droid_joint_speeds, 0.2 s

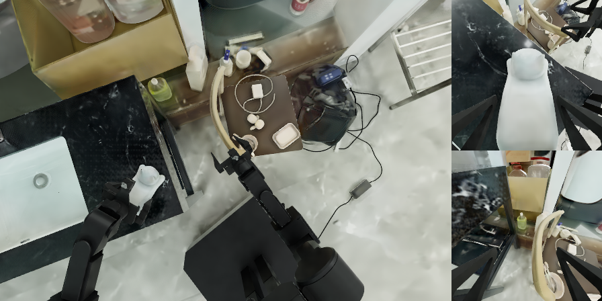R joints 1 5 -2 -113 -5 -1 44, 447 -234 -76, 93 -2 -37, -1 -100 1, 99. L joints 76 -37 -75 92 81 -14 -67, 490 85 52, 19 -45 -87, -92 -39 0, 99. Camera 339 -147 930, 9 -8 -99, -62 -78 0

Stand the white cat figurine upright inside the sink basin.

[0.00, 0.00, 0.00, 0.00, 0.00, 0.00, 0.00, 0.01, -0.01, 0.01, -0.01, -0.02, -0.03, -0.01, 0.04, 0.01]
